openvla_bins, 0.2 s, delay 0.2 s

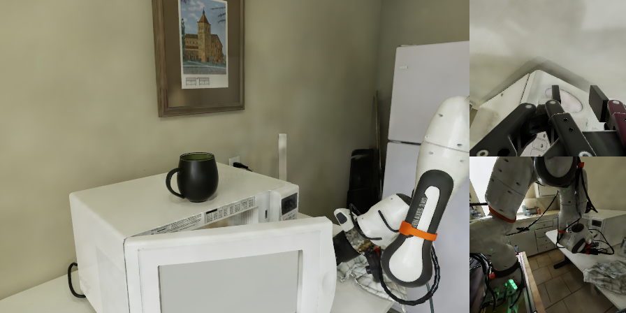R 218 331 938, -59 64 49, -25 43 -87, 37. Camera 595, -1 -98 -22

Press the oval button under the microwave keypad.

137 116 119 128 128 128 255
